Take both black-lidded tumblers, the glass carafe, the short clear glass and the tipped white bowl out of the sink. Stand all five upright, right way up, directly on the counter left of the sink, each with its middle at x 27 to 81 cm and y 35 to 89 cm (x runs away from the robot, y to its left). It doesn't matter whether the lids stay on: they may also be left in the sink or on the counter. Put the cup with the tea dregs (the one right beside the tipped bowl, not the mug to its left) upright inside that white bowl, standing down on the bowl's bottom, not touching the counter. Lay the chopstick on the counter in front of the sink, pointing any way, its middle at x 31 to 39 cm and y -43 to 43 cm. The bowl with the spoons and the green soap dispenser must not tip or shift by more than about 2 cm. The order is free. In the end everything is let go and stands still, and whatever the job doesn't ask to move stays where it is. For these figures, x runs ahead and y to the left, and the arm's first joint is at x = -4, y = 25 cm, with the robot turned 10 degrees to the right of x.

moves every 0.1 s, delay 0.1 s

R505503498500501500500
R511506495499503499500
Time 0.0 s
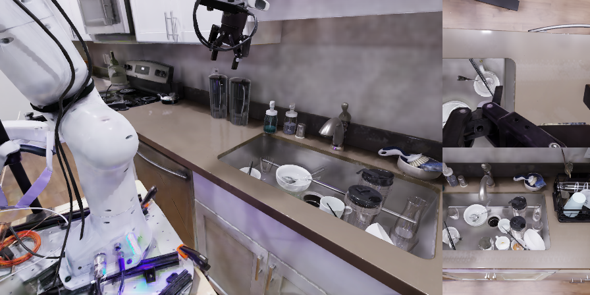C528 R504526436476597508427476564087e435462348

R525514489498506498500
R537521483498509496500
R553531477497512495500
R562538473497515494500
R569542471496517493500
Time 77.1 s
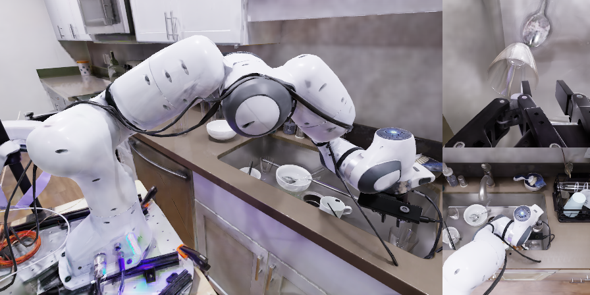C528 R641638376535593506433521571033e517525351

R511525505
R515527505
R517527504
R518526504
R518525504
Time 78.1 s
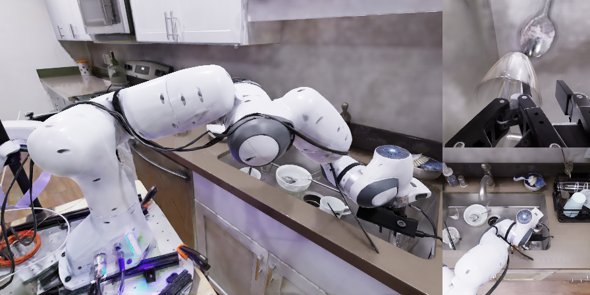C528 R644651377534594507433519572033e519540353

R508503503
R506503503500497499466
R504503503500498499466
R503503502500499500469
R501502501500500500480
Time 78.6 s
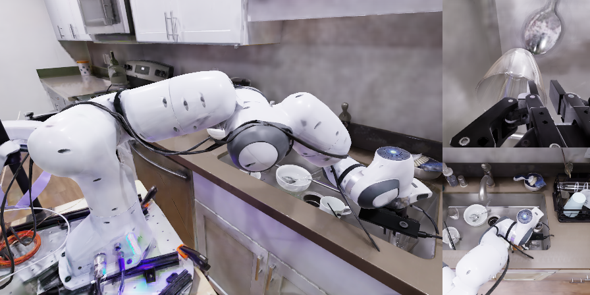C528 R646652377535593507432520571015e519543354

R501500500500500500490
R499501500500500500494
R499501499500500500494
R498501499500500500494
R498501499
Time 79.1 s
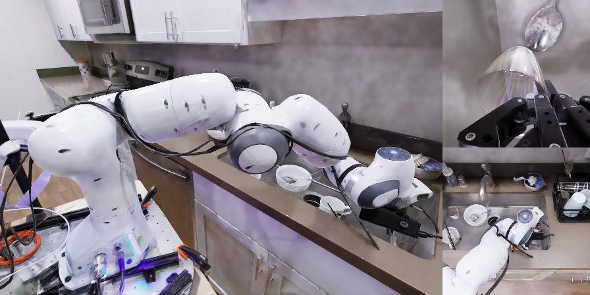C528 R647652378536593508432520571005e519544354

R498501499
R498501499
R498501499
R498501499
R498501499
R498501499
R498501499
R498501499
R498501499
R498501499
R498501499
R497494499
R495487500
R491469500
R488451501
R483427504
R476410505
R459408513
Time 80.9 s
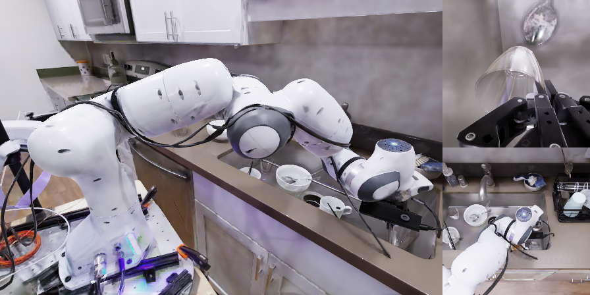C528 R645643378536593508431521570005e518533353

R444412520501500502494
R427428529502499502494
R416440535502498503494
R410450540503498502494
R409454541503498502494
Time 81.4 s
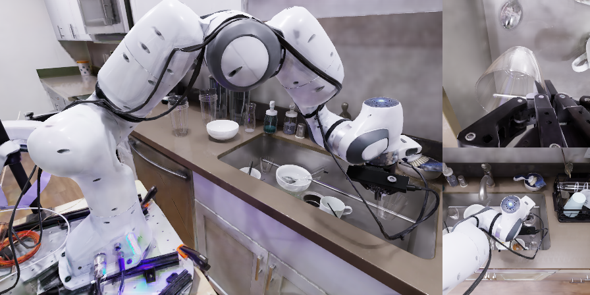C528 R628619387534594510430518569005e508504354

R409456542502498501494
R411457542502498500494
R412460543501497499494
R413463544501497499494
R414468544501497498494
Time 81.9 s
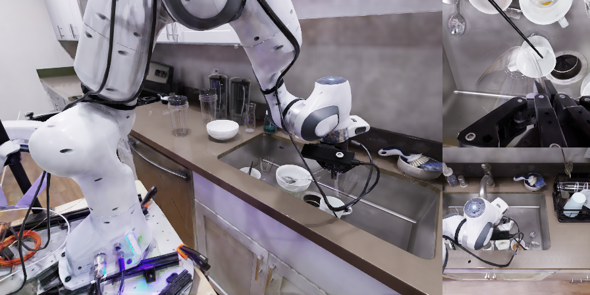C528 R597610402530594513427514567005e491483358

R416470545501497498494
R417473545500496497494
R419474545500496497494
R420474545500496496494
R421474545500496496494
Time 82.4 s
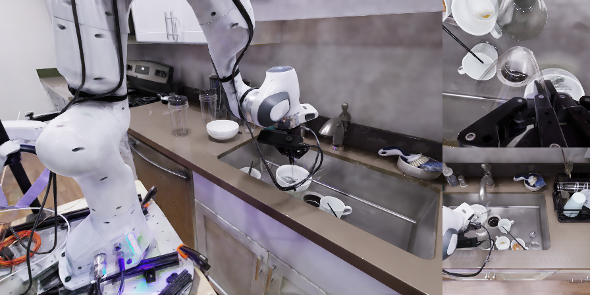C528 R565605417528595515424513564005e473472363

R422475544500496496494
R423475544501496496494
R424476545501495496494
R424477545501495495494
R424479544501495495494
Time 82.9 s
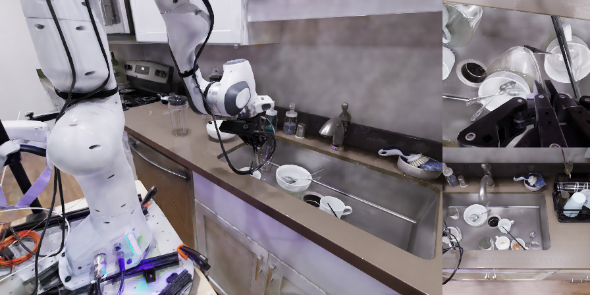C528 R535602433527595516421512560005e456466365

R424480544501496495494
R424481543500496496494
R424482542500496496494
R424483541499496496494
R424484541499496496494
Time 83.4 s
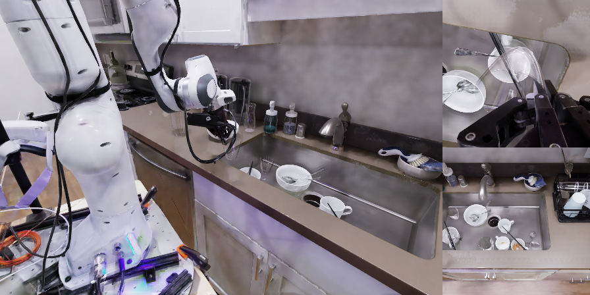C528 R504600448526595519418512556005e442464364

R430485539499497495494
R435485537500497495494
R448489532500498495494
R457493530500498496494
R469500527500499496494
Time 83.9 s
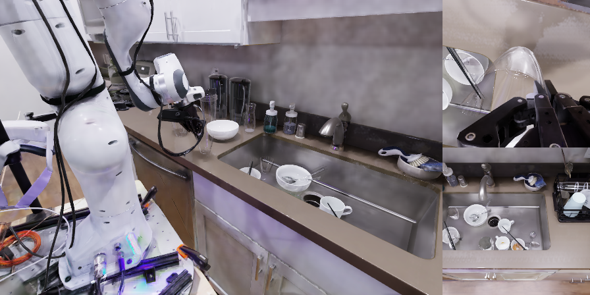C528 R477600458526595519416513553005e434463364

R475505527500499497494
R485508524
R492509523
R497508522
R500506522
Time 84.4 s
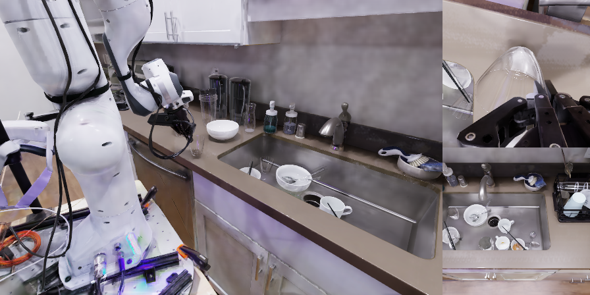C528 R469605460528594518416515553005e436464368

R500501521
R500497520
R498498517
R497498515
R497498514
